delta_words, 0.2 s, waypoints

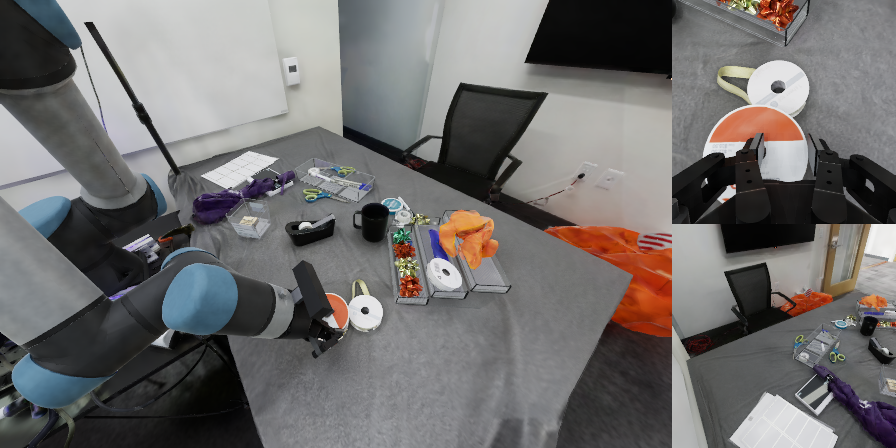R -36 467 211, 49 83 26, 41 4 -91, 39. Camera 537, -4 67 74, 100 6 0

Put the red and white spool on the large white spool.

R left 1 down 3 away 5 tipaway 0 close 39
